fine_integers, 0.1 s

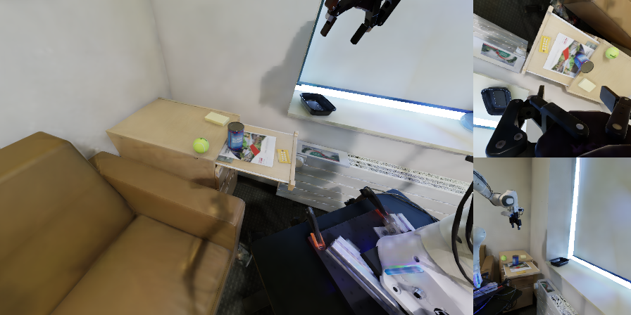R 440 16 422, 27 9 -96, 17 98 14, 89. Camera 62 420 482, 66 -28 -70, -33 -94 6
43964,1643,42153,2686,28648,1738,8919

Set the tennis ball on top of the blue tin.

46391,8329,37893,3569,28664,1367,8919
